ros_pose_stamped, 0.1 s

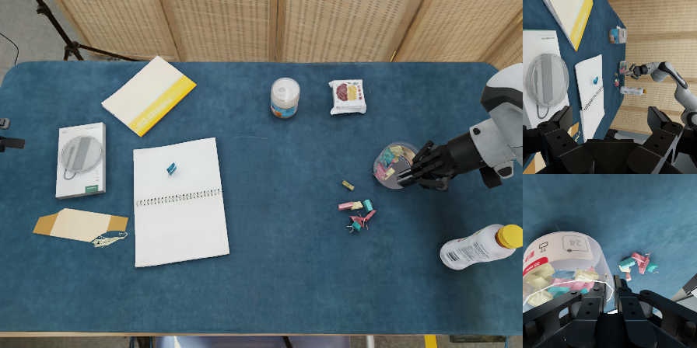R 545 -311 76, -19 68 -71, -96 3 29, 8. L 551 536 158, 7 -96 -26, 2 -26 97, 85. Camera 234 -14 824, 37 3 -93, 7 -100 -1
right_pose: {position: {x: 0.5451, y: -0.3109, z: 0.0762}, orientation: {x: -0.604, y: 0.700, z: 0.344, w: 0.161}}
right_gripper: {position: 0.0078}
left_pose: {position: {x: 0.5512, y: 0.5364, z: 0.1577}, orientation: {x: 0.792, y: 0.031, z: 0.022, w: 0.609}}
left_gripper: {position: 0.0850}

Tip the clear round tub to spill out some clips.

right_pose: {position: {x: 0.5505, y: -0.3095, z: 0.0648}, orientation: {x: -0.609, y: 0.703, z: 0.325, w: 0.169}}
right_gripper: {position: 0.0001}
left_pose: {position: {x: 0.5513, y: 0.5364, z: 0.1576}, orientation: {x: 0.792, y: 0.032, z: 0.023, w: 0.609}}
left_gripper: {position: 0.0848}
